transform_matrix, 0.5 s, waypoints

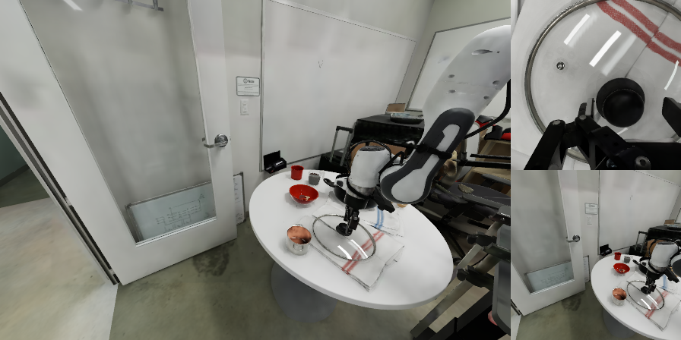R 519 123 66, -3 1 -100, -53 85 2, 71. Camera 345 728 577, 72 -53 -45, -59 -81 1
matrix: -0.849 -0.527 -0.031 0.519 -0.528 0.849 0.007 0.123 0.022 0.022 -0.999 0.066; gripper: 0.071

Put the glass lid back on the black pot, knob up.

matrix: -0.850 -0.527 0.000 0.527 -0.527 0.850 0.001 0.124 -0.001 0.001 -1.000 0.050; gripper: 0.030
